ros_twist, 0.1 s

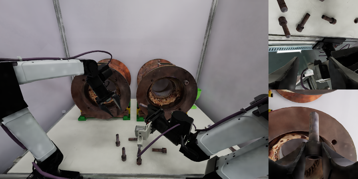R 242 -73 206, 71 70 9, -20 8 98, 21. L 206 90 205, 11 -42 -90, 56 -72 40, 44. Camera -238 -42 500, 93 8 -37, 9 -100 0

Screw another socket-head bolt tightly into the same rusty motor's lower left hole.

right_twist: {linear: {x: 0.114, y: -0.021, z: -0.168}, angular: {x: -0.13, y: 0.31, z: -1.13}}
right_gripper: {position: 0.000}
left_twist: {linear: {x: -0.044, y: 0.031, z: -0.040}, angular: {x: 1.11, y: -0.70, z: -0.15}}
left_gripper: {position: 0.044}
